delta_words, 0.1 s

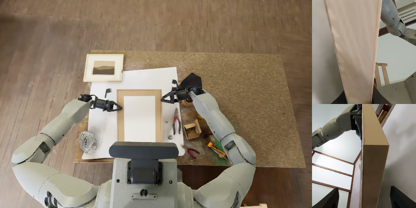R 45 1141 461, -98 9 -18, 1 90 43, 57. L -208 1167 414, 98 9 -20, 0 -91 -41, 16. Camera 1284, 0 94 35, 100 0 0

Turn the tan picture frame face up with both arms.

R left 6 down 2 near 2 tipaway 0 close 2 L tipaway 0 close 16
